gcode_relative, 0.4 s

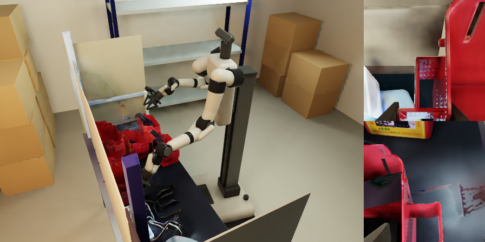R 458 -256 175, 82 14 -56, 17 -99 -1, 63. L 641 410 126, 76 13 -64, 17 -99 0, 31. Base. Camera 627 1319 1124, -21 -80 -56, -97 26 0

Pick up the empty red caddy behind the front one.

T1 G91 G1 X0.0 Y0.0 Z0.0 A0.0 B0.0 C0.0 S64.0
T2 G91 G1 X-26.3 Y2.9 Z43.3 A0.0 B-0.3 C0.3 S0.0
